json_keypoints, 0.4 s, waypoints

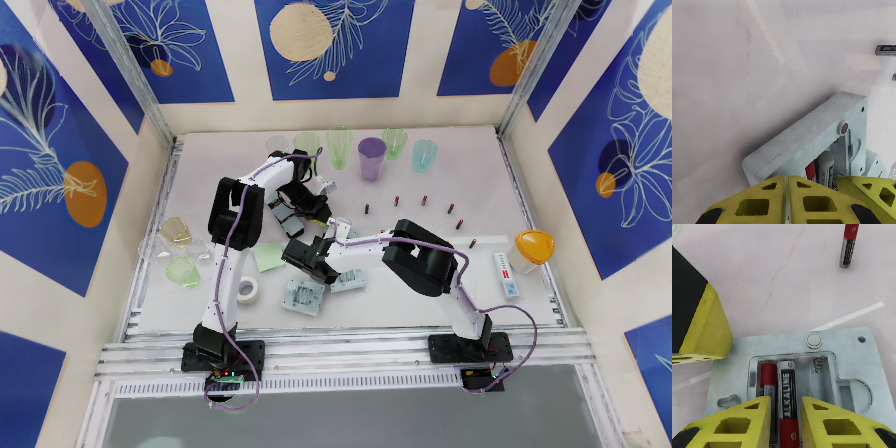R 309 18 39, 78 -22 -58, -36 -93 -13, 14. L 364 43 39, -30 -59 -75, -41 -63 66, 0. Camera -203 24 971, 52 -1 -86, -3 -100 -1
{"right": {"points": [215.0, 44.9, 109.0, 314.9, 33.9, 41.3, 302.8, 2.6, 37.1]}, "left": {"points": [399.8, 113.1, 129.3, 360.2, 36.3, 45.5, 368.5, 48.9, 32.4]}}

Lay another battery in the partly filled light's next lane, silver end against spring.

{"right": {"points": [219.4, 38.3, 136.7, 315.8, 35.2, 63.5, 306.4, 3.8, 59.8]}, "left": {"points": [399.3, 113.9, 123.8, 360.2, 38.7, 38.3, 368.6, 51.5, 25.5]}}
